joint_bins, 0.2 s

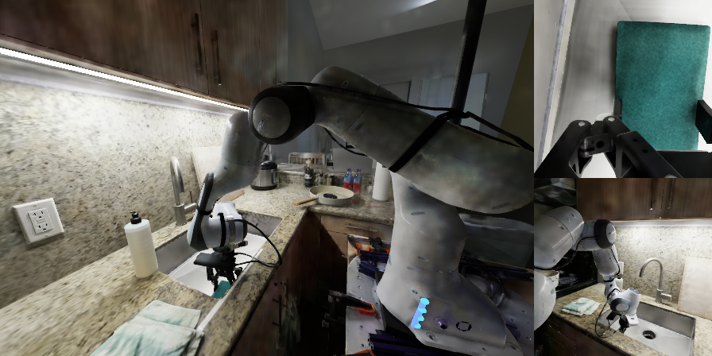R joints 14 55 -10 -108 49 153 42, 548 41 -144, -6 21 -98, 98 20 -2, 65. Camera 163 439 429, 42 -87 -24, -90 -43 -2

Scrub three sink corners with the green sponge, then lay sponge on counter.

131 127 131 125 136 134 139 75
